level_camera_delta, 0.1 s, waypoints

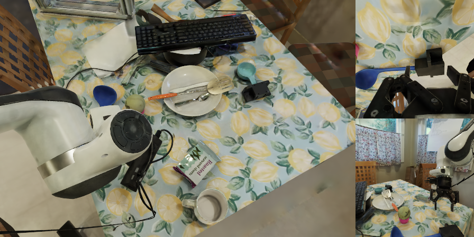R -215 625 200, -42 89 18, -41 -1 -91, 73. Camera 717, 0 89 45, 100 0 0

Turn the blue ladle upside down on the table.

R496500488504479507499
